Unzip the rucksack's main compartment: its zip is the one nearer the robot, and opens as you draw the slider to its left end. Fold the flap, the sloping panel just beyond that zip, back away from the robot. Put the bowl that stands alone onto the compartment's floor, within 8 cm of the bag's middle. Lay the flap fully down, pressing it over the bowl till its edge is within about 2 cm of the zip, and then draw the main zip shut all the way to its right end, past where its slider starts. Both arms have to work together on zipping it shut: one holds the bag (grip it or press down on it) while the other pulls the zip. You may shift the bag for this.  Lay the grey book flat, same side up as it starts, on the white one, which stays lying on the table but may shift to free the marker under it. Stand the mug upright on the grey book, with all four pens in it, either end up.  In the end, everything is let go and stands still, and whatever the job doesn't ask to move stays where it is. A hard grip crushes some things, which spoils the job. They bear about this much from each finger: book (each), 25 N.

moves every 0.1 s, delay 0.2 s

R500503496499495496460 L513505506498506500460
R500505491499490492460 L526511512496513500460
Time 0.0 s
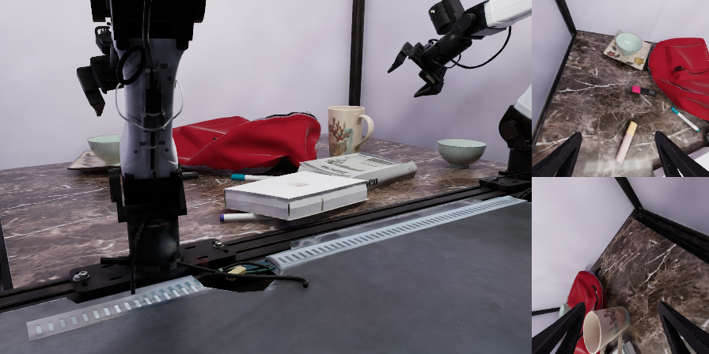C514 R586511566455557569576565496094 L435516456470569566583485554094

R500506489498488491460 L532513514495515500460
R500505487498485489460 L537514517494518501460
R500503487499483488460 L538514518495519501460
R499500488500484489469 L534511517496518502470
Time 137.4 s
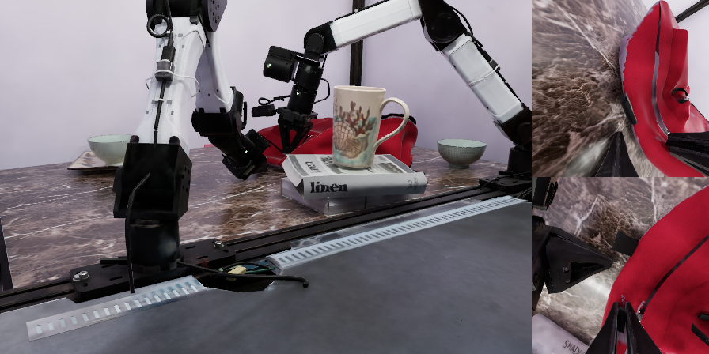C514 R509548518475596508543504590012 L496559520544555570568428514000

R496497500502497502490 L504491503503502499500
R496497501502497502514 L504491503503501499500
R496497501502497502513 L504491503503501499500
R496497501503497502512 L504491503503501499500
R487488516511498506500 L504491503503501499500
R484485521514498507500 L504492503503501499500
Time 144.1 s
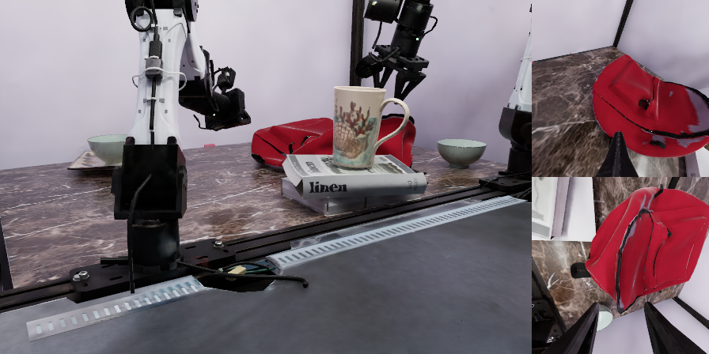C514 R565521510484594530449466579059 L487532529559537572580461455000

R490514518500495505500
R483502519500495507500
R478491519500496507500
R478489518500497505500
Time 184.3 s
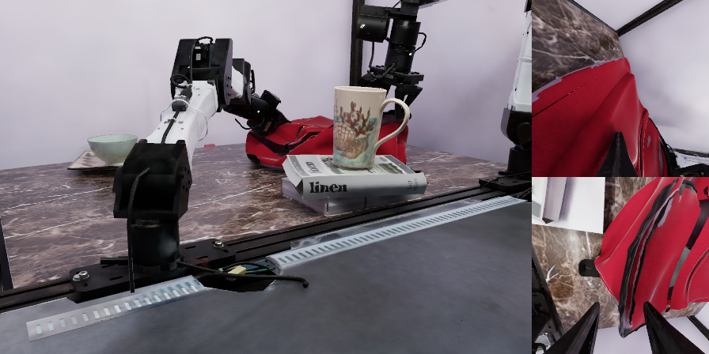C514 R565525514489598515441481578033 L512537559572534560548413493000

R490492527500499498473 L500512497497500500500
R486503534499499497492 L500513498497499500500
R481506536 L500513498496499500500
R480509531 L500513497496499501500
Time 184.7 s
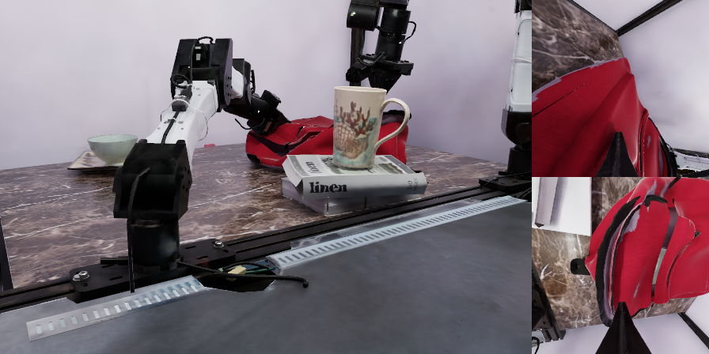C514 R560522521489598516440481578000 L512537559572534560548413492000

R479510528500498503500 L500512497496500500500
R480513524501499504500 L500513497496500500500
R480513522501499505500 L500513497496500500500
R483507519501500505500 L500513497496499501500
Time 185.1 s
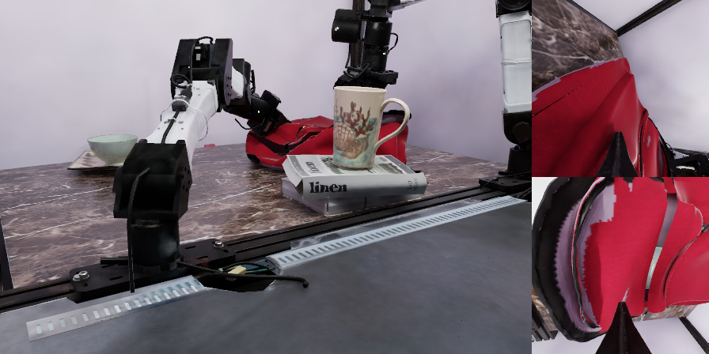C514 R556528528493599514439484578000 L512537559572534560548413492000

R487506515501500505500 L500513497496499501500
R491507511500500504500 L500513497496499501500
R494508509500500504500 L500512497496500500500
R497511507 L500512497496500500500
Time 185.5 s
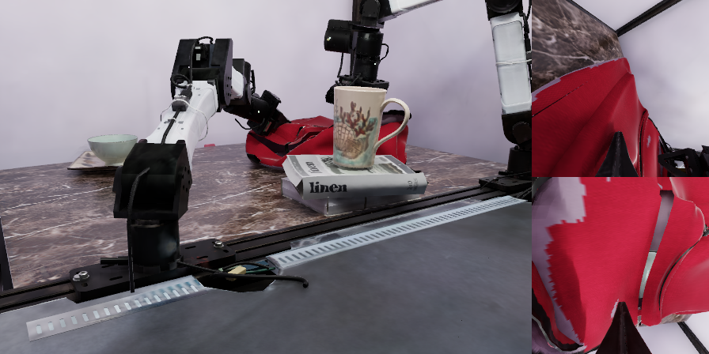C514 R551532532490598516439481577000 L512537559572534560548413492000

R499512506 L500512497496500500500
R498510506 L500513497496499500500
R498509506 L500513497496499501500
R499509506 L500513497496499501500
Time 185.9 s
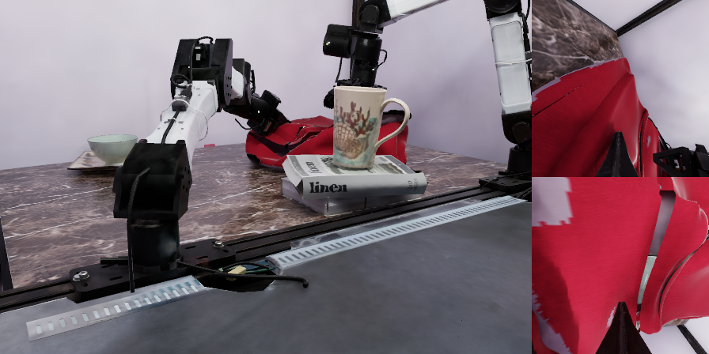C514 R551535532489598516439481577000 L512537559572534560548413492000

R500508506 L500513497496500500500
R501506505 L500513497496500500500
R502505504 L500513497496500500500
R503504503 L500513497496499501500
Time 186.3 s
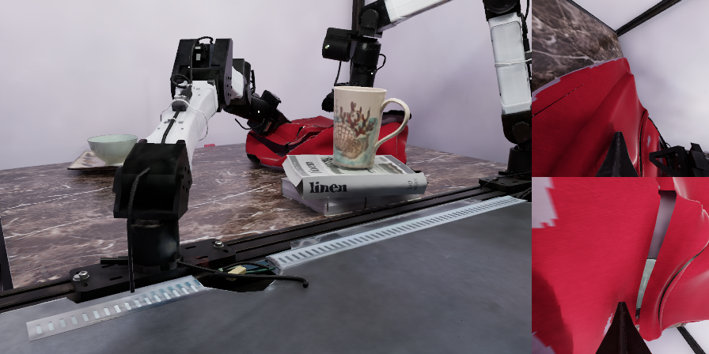C514 R550537533488598517439479577000 L512537559572534560548413492000

R503504503 L499513497496499501500
R504504503 L500513497496499501500
R504504503 L500513497496500500500
R504503502 L500512497496500500500
R503503501 L500513497496500500500
R503502499 L500513497496499501500
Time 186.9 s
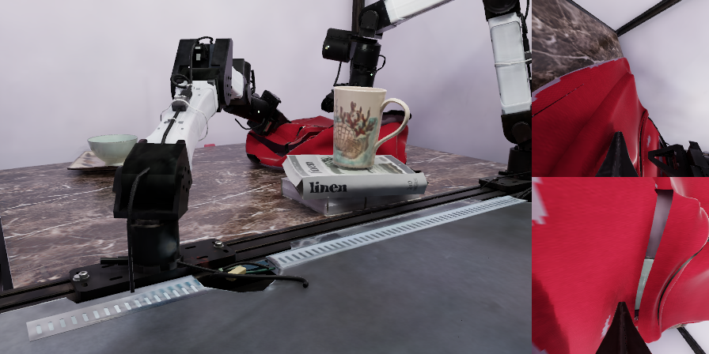C514 R550537534487598516440479577000 L512537559572534560548413492000

R503502498 L500513497496499501500
R503501498 L500513497496499501500
R503501498 L500513497496500500500
R503501499 L500513497496500500500
R502501499 L500513497496500500500
R502501499 L500513497496499500500
R501504499 L500513497496499501500
R501507499 L500513497496499501500
R501509499 L500513497496500500500
R502512499 L500513497496500500500
R503514498 L500512497496500500500
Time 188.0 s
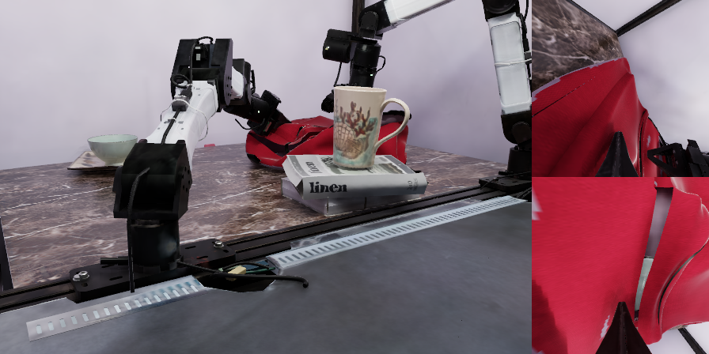C514 R550538534487598516440479577000 L512537559572534560548413492000

R504516497 L500512497496499500500
R504515497 L500512497496499501500
R505515496499500497500 L500512497496499501500
R505514496498500496500 L500512497496500500500
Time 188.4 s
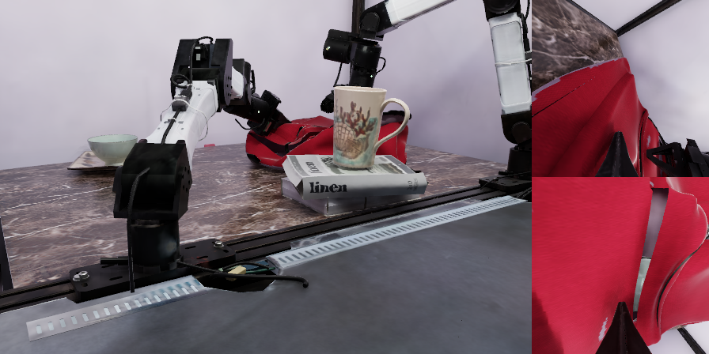C514 R549538535484597517441477577000 L513537559572534560548413492000

R505514495498500496500 L500512497496500500500
R506513495498500496500 L500512497496500500500
R506513495498500496500 L500513497496499501500
R506513495498500496500 L499513497496499501500
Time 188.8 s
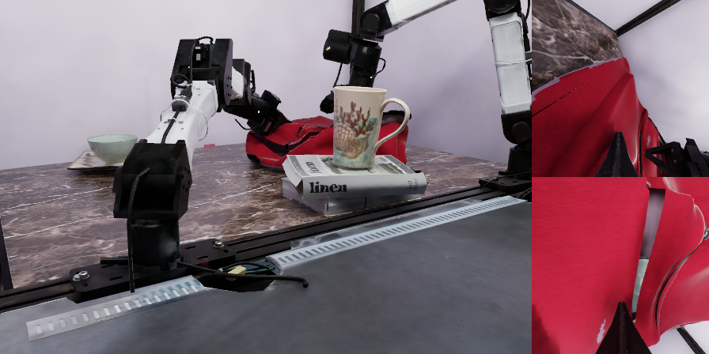C514 R549538535484597518441476577000 L513537559572534560548413492000

R506513494498500496500 L499513497496499501500
R506513494497500496500 L500513497496500500500
R507513494497500495500 L500513497496500500500
R507513494497500495500 L500512497496500500500
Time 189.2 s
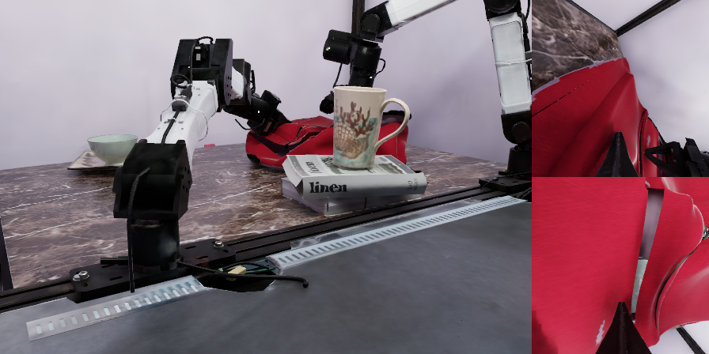C514 R549538536483597518441476577000 L513537559572534560548413492000

R507513494497500495500 L500512497496499501500
R507513494497500495500 L499512497496499501500
R505500495497500495500 L499513497496499501500
R503487496497500495500 L500513497496500500500
R492474487497500496500 L500513497496500500500
R481463478498500497500 L500512497496500500500
R470461472500500500534 L499512497496499501500
R460464469501500503534 L499513497496499501500
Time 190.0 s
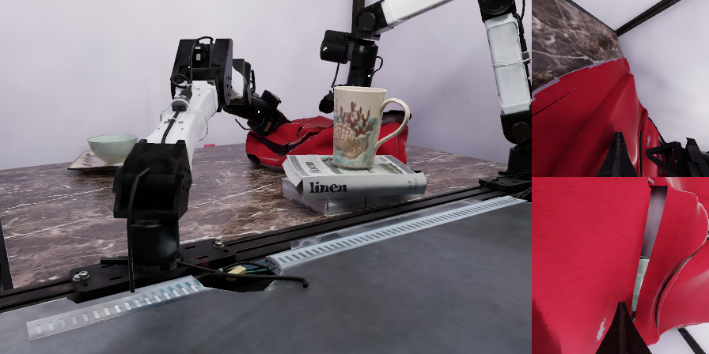C514 R549536534490598514439483577000 L513537559572534560548413492000

R463472471502502503526 L500513497496499501500
R463481476503504503500 L500512497496500500500
R460485478504504503500 L500513497496500500500
R457487479504504505500 L500513497496500500500
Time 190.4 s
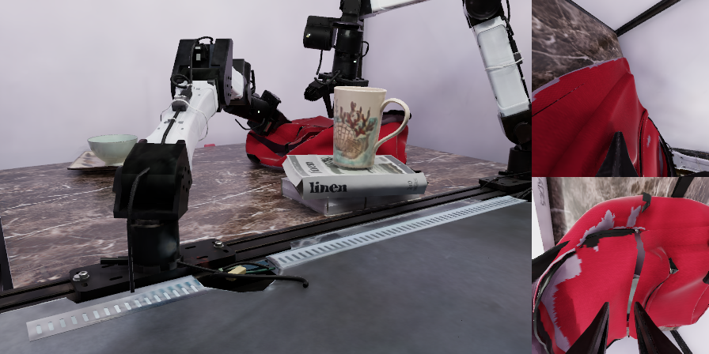C514 R537530525490599513437484576033 L513537559572534560548413492000

R455489480505504506500 L499513497496499501500
R457491481505504506500 L499513497496499501500
R458490483506504506500 L499513497496499501500
R468488488505504506500 L500513497496500500500
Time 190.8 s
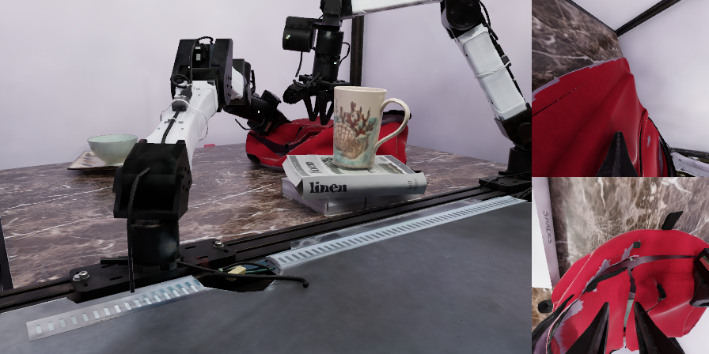C514 R523532517489598514437483576033 L513537559572534560548413492000

R475493494505504506500 L500513497496500500500
R481495498504503505500 L500513497496500500500
R480496501504503506500 L499513497496499501500
R478496500504502506500 L499513497496499501500
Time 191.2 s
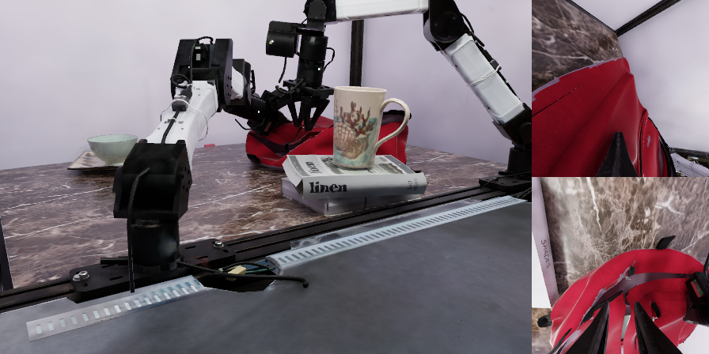C514 R519535515490598515438482576033 L513537559572534560548413492000

R479494499504502507500 L499513497496499501500
R479490499505502508500 L500513497496500500500
R480489499505502508500 L500512497496500500500
R478488499505501509500 L500513497496500500500
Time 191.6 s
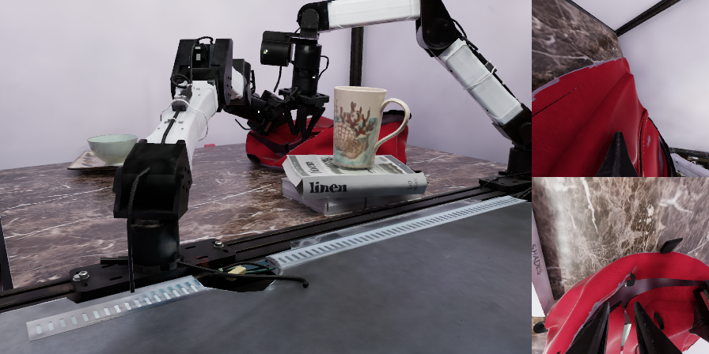C514 R517539515492599514438484577033 L513537559572534560548413492000

R477489499504501509500 L500513497496499501500
R478489499504501509500 L499513497496499501500
R479486498504501509500 L499513497496499501500
R480484498504501510500 L500513497496500500500
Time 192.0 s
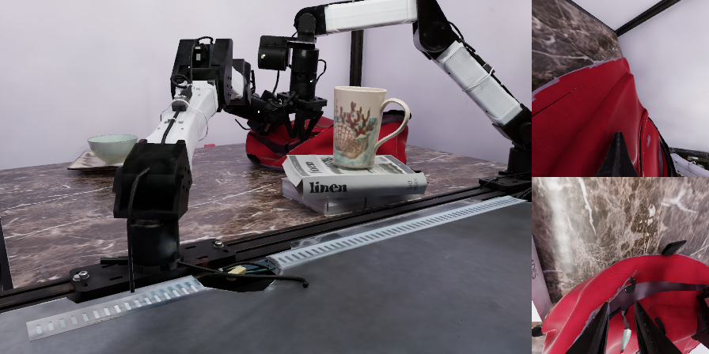C514 R515541515493599515438484577033 L513537559572534560548413492000

R481482498504501510500 L500513497496500500500
R482482498504501510500 L500513497496500500500
R482482498504501509500 L500513497496499501500
R483482498504501509500 L499513497496499501500
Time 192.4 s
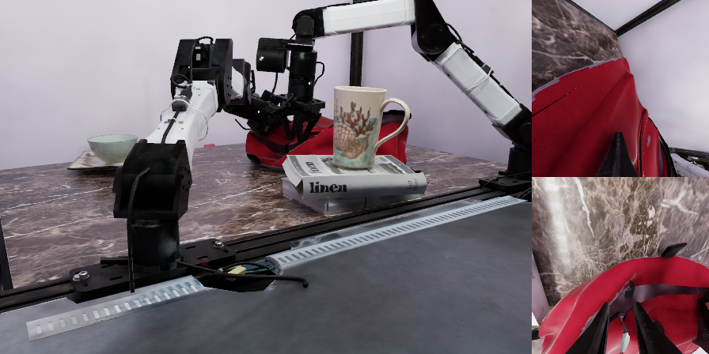C514 R515541515492599515438484577033 L513537559572534560548413492000

R484482498504501508500 L499513497496499501500
R489488500503501506500 L500512497496500500500
R495492502502501504500 L500513497496500500500
R499496503 L500513497496500501500
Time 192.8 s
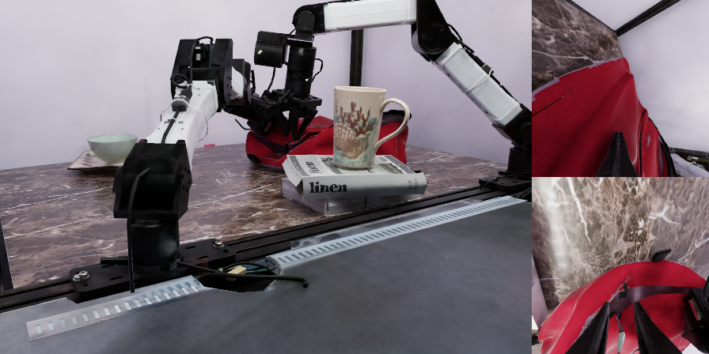C514 R511538514486597518439478576033 L513537559572534560548413492000

R501497502 L500513497496499501500
R503498501 L499513497496499501500
R504498501 L500512497496499500500
R504497501 L500512497496500500500
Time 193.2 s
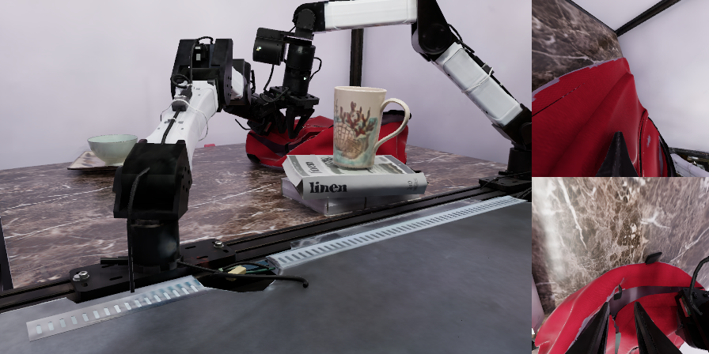C514 R509538514485597519440476576033 L513537559572534560548413492000

R502495501 L499513497496500501500
R501494501 L500513497495499501500
R501496501 L500512497496499501500
R501498501 L500511497496499500500
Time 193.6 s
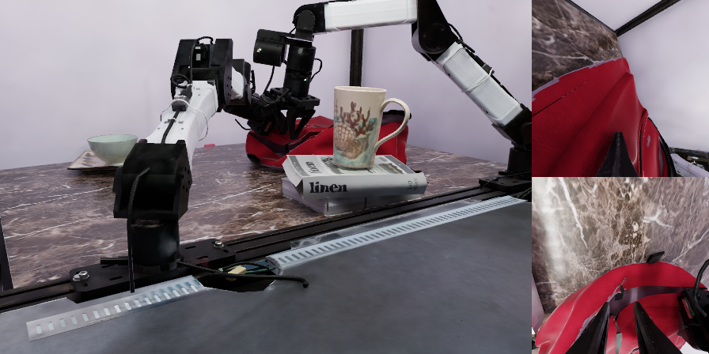C514 R510538514485597519440476576033 L513537559572534560548413492000

L499512497496499500500
R502501500 L500512497496499501500
R501501500 L499513497495499501500
R501502500 L499513497495499501500
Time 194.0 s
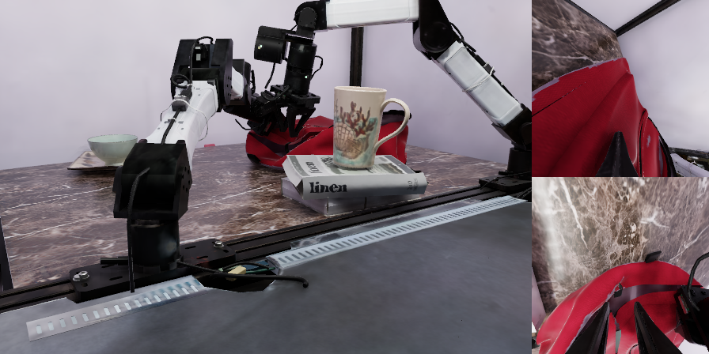C514 R510537514484597519440475576033 L513537559572533560548412491000

L499512497496499501500
L499512497496499501500
L499512497496499501500
L500512497496499501500
L500512497496499501500
R500508500498500498500 L499512497496499501500
R500513500497501497500 L499512497496499501500
R499516499496501496500 L499512497496499501500
R498517500496501496500 L499512497496499501500
R497519501497501497500 L499512497496499501500
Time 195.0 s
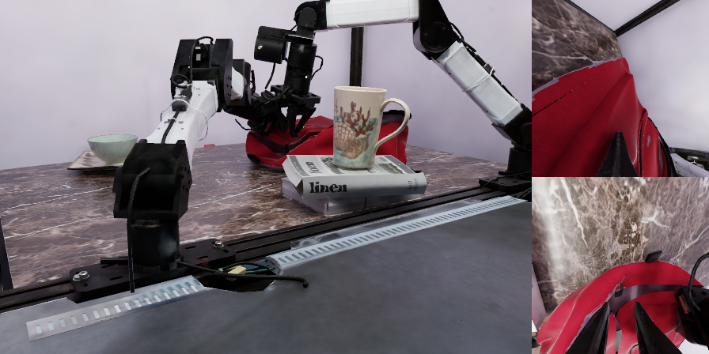C514 R510537514485597518440476576033 L513537559572533560548412491000

R498522501497501496500 L499512497496499501500
R498523501497501497500 L499512497496499501500
R498525502497501497500 L499512497496499501500
R497527502498501497500 L499512497496499501500
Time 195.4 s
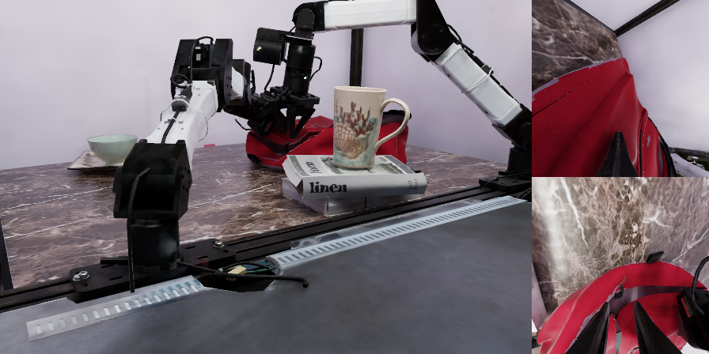C514 R510538514485597517440478577033 L513537559572533560548412491000

R497526502498501497500 L499512497496499501500
R496524502498500498491 L499512497496499501500
R496523501498500498491 L499512497495499501500
R496521501498500498482 L499512497495499501500
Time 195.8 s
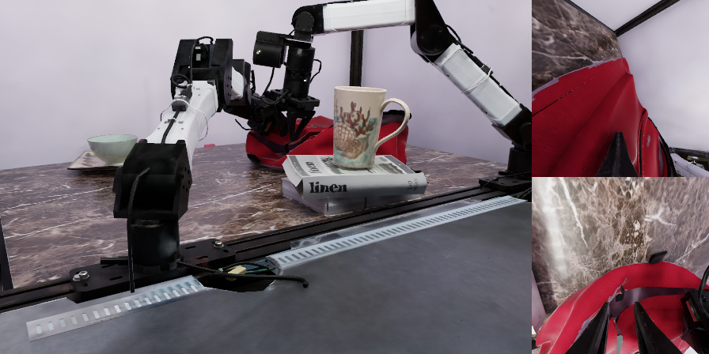C514 R510540515486598516440479577031 L513537559572533560548412491000

R496519501499500498483 L499512497496499501500
R496519501499500498486 L499512497496499501500
R496518502499500498490 L499512497496499501500
R498513502500500498493 L499512497496499501500
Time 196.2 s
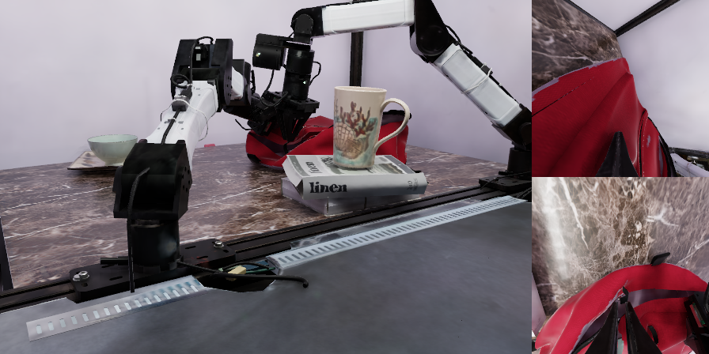C514 R510542515487598515440480578007 L513537559572533560548412491000

R499512503500501498494 L499512497496499501500
R500512503500501498495 L499512497496499501500
R500512502500501498495 L499512497496499501500
R499512502 L499512497496499501500
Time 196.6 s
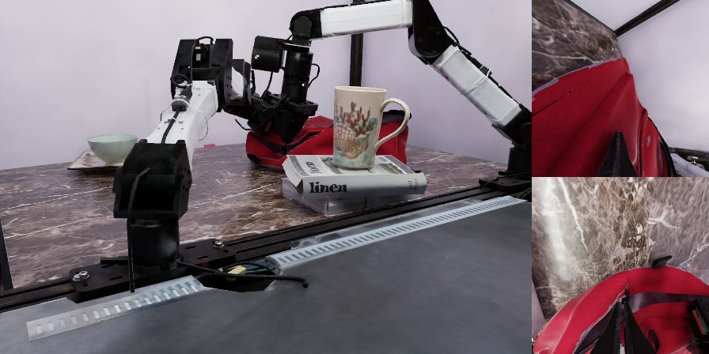C514 R509542514486598514440480578006 L513537559572533560548412491000

R500512503 L500512497496499501500
R500512503 L499512497496499501500
R500512503 L499512497496499501500
R500512502 L499512497496499501500
R500512502 L499512497496499501500
R500512502 L499512497496499501500
R500512503 L499512497496499501500
R500512503 L499512497495499501500
R500512503 L499512497495499501500
R500512503 L499512497496499501500
R500512503 L499512497496499501500
R500512503 L499512497496499501500
R500505501500500499495 L499512497496499501500
R500498499 L499512497496499501500
R500498499 L499512497496499501500
L499512497496499501500
R500498500500500500528 L499512497496499501500
R500498500500500500528 L499512497496499501500
R500498500500500500523 L499512497496499501500
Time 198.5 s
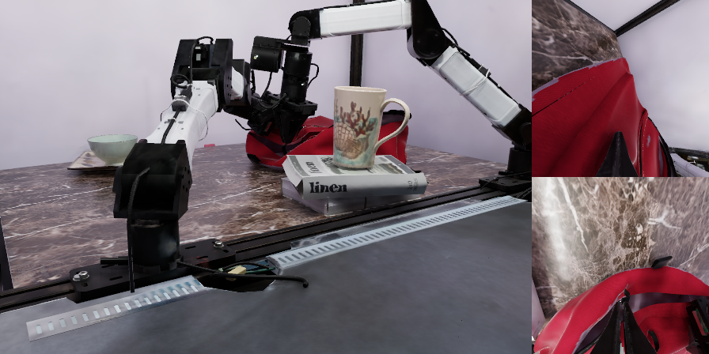C514 R509542514487598514440481578010 L513537559572533560548412491000

R500495500 L499512497496499501500
R499491500 L499512497496499501500
R499491500 L499512497496499501500
R500491500 L499512497496499501500
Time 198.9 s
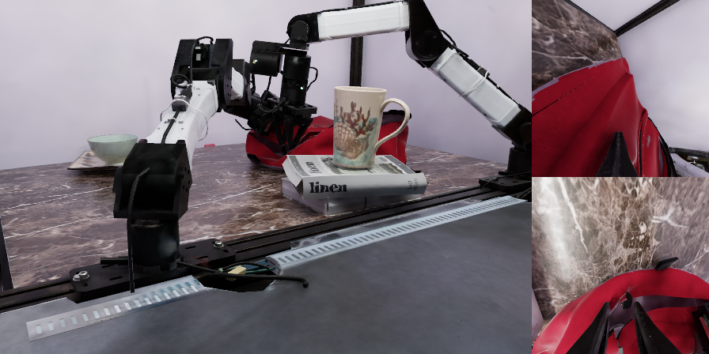C514 R509544514488598514440482578033 L513537559572533560548412491000

R501497501 L499512497496499501500
R501500502501500501500 L499512497496499501500
R501502503 L499512497495499501500
R500505504 L499512497495499501500
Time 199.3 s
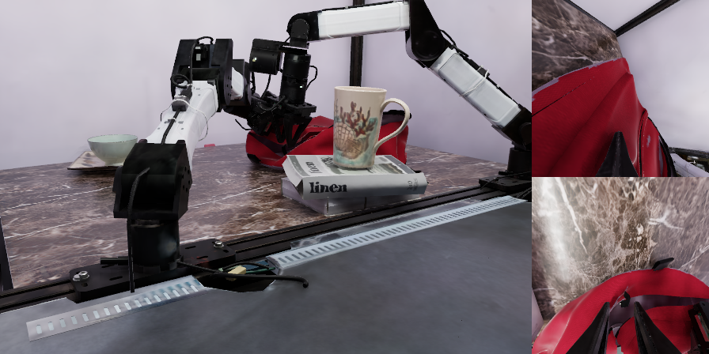C514 R509543514487598514440481578033 L513537559572533560548412491000

R499505505502500501500 L499512497496499501500
R497504506 L499512497496499501500
R498504505 L499512497496499501500
R499503503 L499512497496499501500
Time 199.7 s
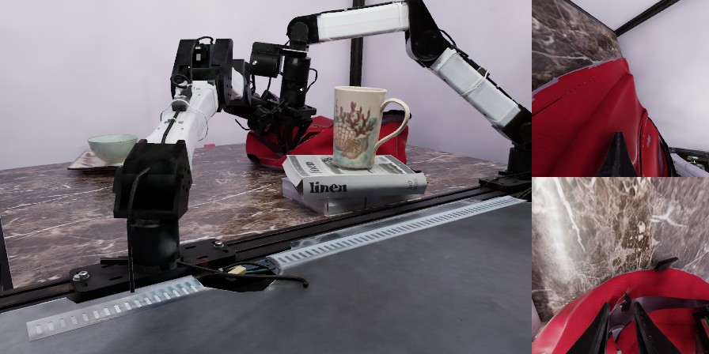C514 R509544515488598514440481578033 L513537559572533560548412491000

R500504503 L499512497496499501500
R500503503 L499512497496499501500
R500503503 L499512497496499501500
R501503502 L499512497496499501500
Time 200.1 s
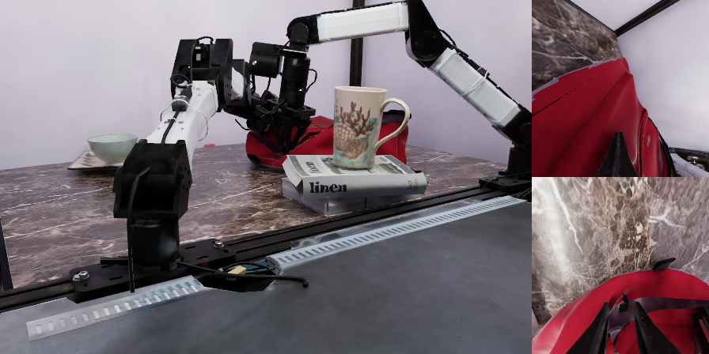C514 R508545515487598515441481578033 L513537559572533560548412491000

R501502502 L499512497496499501500
L499512497496499501500
R498495501 L499512497496499501500
R498494501 L499512497496499501500
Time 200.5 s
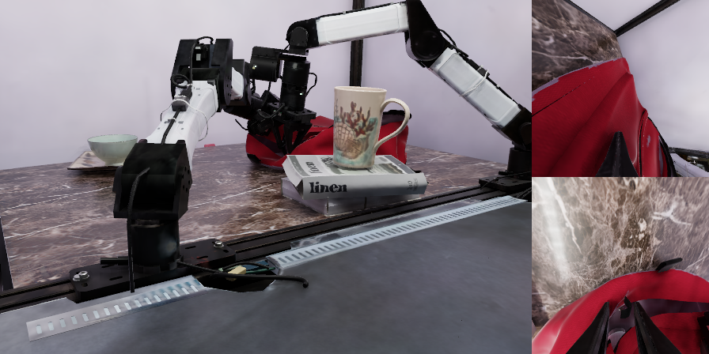C514 R509547516488598515440481578033 L513537559572533560548412491000

R499495500 L499512497496499501500
R499495500 L499512497496499501500
R500495500 L499512497496499501500
R499494501 L499512497496499501500
R498492502 L499512497495499501500
R498493502 L499512497495499501500
R498494502 L499512497496499501500
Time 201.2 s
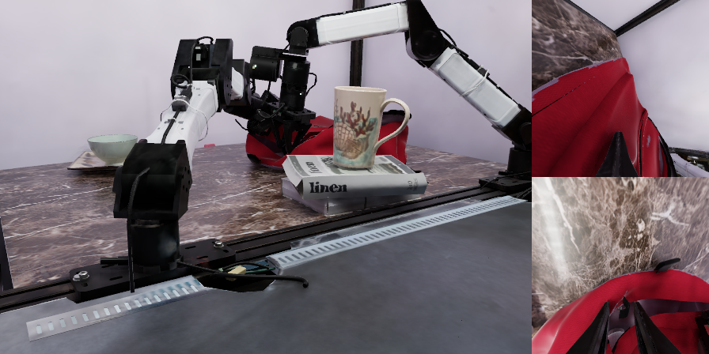C514 R509546516488598516440480578033 L513537559572533560548412491000

R500497500 L499512497496499501500
L499512497496499501500
R502500499 L499512497496499501500
R502500499 L499512497496499501500
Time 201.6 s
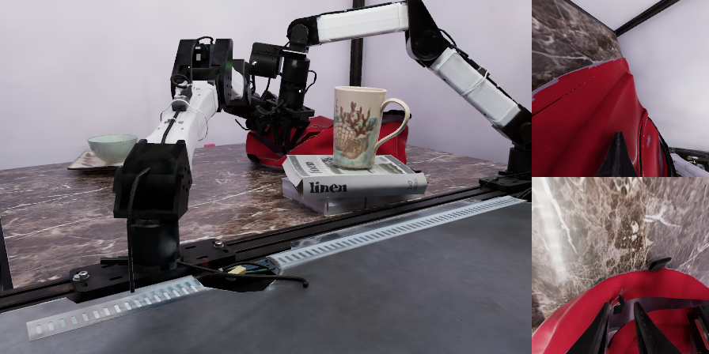C514 R508545517486598516441479578033 L513537559572533560548412491000

R502501499 L499512497496499501500
R502502499 L499512497496499501500
R501503499 L499512497496499501500
R501504499 L499512497496499501500
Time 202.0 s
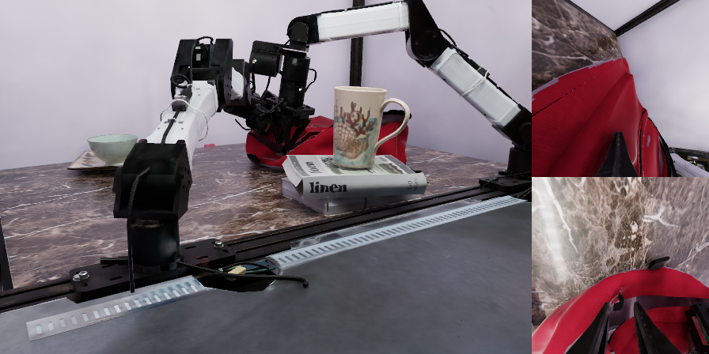C514 R508544517486598516441479578033 L513537559572533560548412491000

R500504499 L499512497496499501500
R500504499 L499512497496499501500
R500504499 L499512497496499501500
R500504499 L499512497496499501500
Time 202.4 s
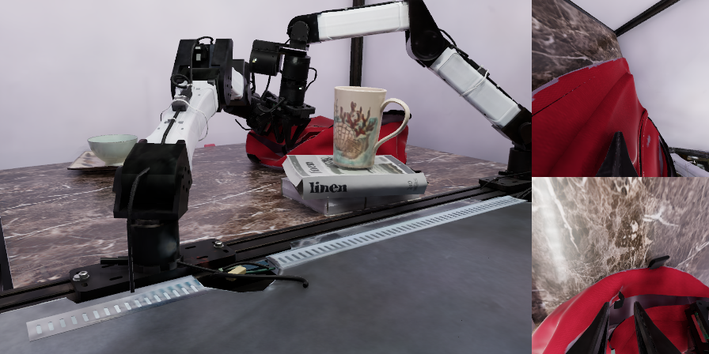C514 R508544517486598516440479578033 L513537559572533560548412491000

R500504499 L499512497496499501500
R500506499 L499512497495499501500
R500507499 L499513497495499501500
R500507499 L499512497496499501500
R500507499 L499512497496499501500
R500507499 L499512497496499501500
R500507499 L499512497496499501500
R500507499 L499512497496499501500
R501507499 L499512497496499501500
R500507500 L499512497496499501500
R500505500 L499512497496499501500
L499512497496499501500
L499512497496499501500
L499512497496499501500
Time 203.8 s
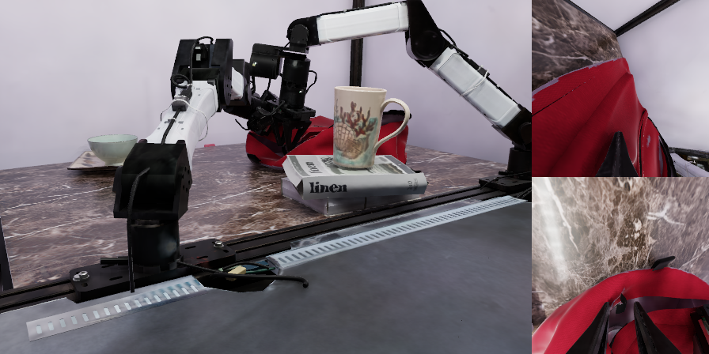C514 R508545517487598516440479578033 L513537559572533560548412491000

L499512497496499501500
L499512497496499501500
L499512497496499501500
L499512497496499501500
R501500500500500500491 L499512497495499501500
R501500500500501500491 L499512497495499501500
R500499500500500500482 L499512497496499501500
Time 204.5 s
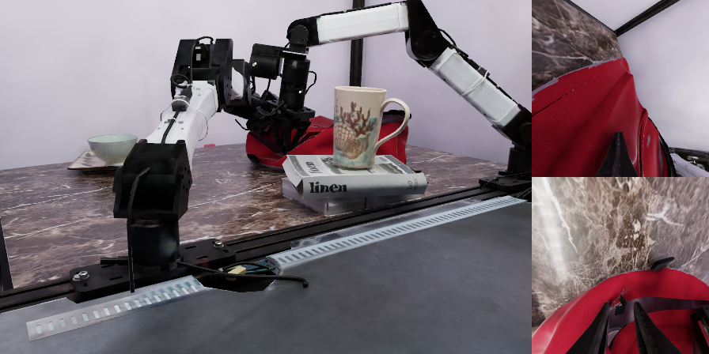C514 R508546517487598516440480578028 L513537559572533560548412491000

R499497500500500500484 L499512497496499501500
R499497500500500501486 L499512497496499501500
R499497500500500501490 L499512497496499501500
R498497500500500501493 L499512497496499501500
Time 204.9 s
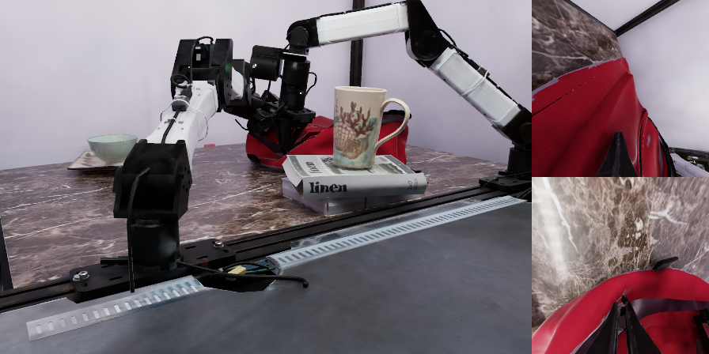C514 R509546516487598516440480578007 L513537559572533560548412491000

R498497501501500501494 L499512497496499501500
R498497501501500501495 L499512497496499501500
R498497501 L499512497496499501500
R498497501 L499512497496499501500
R498497501 L499512497496499501500
R498497502 L499512497496499501500
R498497502 L499512497496499501500
R498497502 L499512497495499501500
R498497501 L499512497495499501500
R498497501 L499512497496499501500
R498497501 L499512497496499501500
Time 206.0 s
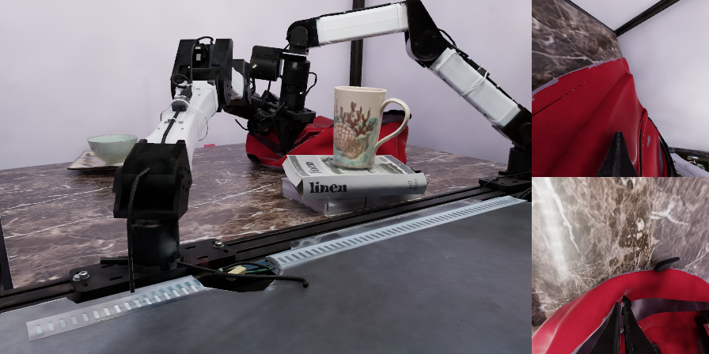C514 R509546516488598515440480578007 L513537559572533561548412491000

R499497502 L499512497496499501500
R499497502 L499512497496499501500
R499497502 L499512497496499501500
R498497501 L499512497496499501500
R498497501 L499512497496499501500
R502496498501501500494 L499512497496499501500
R506495496502502499494 L499512497496499501500
R510493493503502498494 L499512497496499501500
R513491490503502497494 L499512497495499501500
R517488487503501497494 L499512497496499501500
R521484483503500496494 L499512497496499501500
R523481481502499496494 L499512497496499501500
